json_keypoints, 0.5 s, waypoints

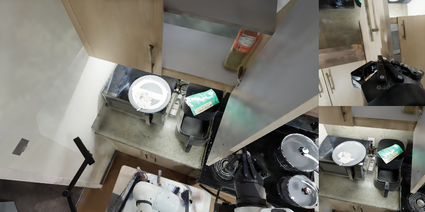R 210 -219 896, 96 15 -22, -12 98 15, 0. Camera 17 -13 1474, 41 11 -91, 27 -96 0
{"arm": {"points": [94.8, -237.6, 922.6, 211.6, -229.5, 894.6, 209.2, -209.4, 897.6]}}

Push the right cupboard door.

{"arm": {"points": [108.8, -173.1, 935.9, 225.5, -162.3, 908.1, 222.1, -142.6, 908.8]}}
